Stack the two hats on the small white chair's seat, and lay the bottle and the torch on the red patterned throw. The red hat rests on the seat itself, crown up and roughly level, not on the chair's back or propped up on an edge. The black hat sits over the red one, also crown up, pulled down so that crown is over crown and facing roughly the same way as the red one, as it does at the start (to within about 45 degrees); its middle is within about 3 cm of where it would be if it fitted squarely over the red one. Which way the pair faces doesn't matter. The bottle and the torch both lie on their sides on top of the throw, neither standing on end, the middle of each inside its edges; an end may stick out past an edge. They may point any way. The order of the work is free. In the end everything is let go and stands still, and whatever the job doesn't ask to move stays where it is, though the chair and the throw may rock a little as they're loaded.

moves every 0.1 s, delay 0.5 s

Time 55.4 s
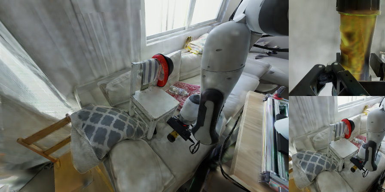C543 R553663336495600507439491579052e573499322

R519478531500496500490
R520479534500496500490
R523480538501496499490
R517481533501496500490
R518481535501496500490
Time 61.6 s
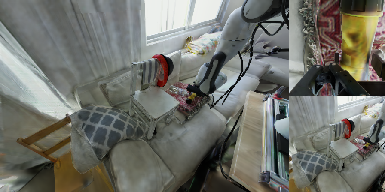C543 R604666416502598519428488568066e611504363

R502499496
R501499496
R501498496
R501498497
R501498498
R500497499
R500497500
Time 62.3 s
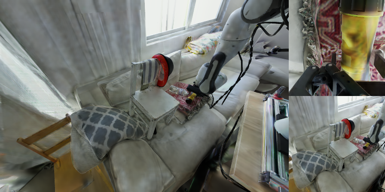C543 R605666416502598519428488569066e611504363

R500497500
R500497500
R500498500
hold
hold
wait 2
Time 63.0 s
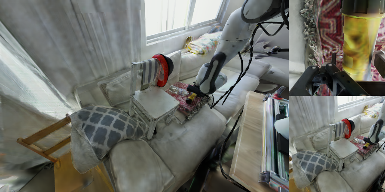C543 R605666415502598518428489569066e611504363

hold
R499481496
R499462493500500499500
R497440493498499496491
R495425492496499492491
R495415494494499489483
R494411495494499487491
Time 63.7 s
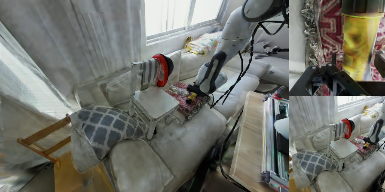C543 R605665415502598518429489569066e611500362

R492411494492501489483e495430449
R490414493491504493491e506438453
R486423493489508501487
R484432494487511509491
R483445496487512514494
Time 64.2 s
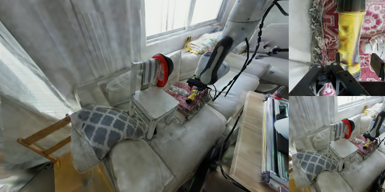C543 R602640414512599511427501569047e611481352

R482456498487513518500
R481465501489513520500
R479472503490513520500
R478477505490514521500
R478479505491514521500
